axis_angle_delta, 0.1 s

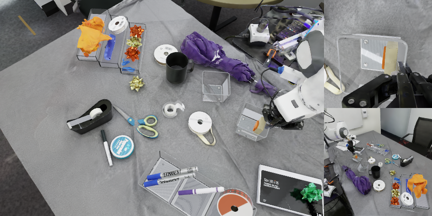R 441 65 79, 5 -12 -99, -38 92 -13, 3. Camera 902 52 777, -31 -34 -89, -74 67 0

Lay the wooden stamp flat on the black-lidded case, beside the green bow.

position: 0.1 0.1 -0.8; rotation: 0.84 0.49 -0.25 0.2; gripper: 0.0
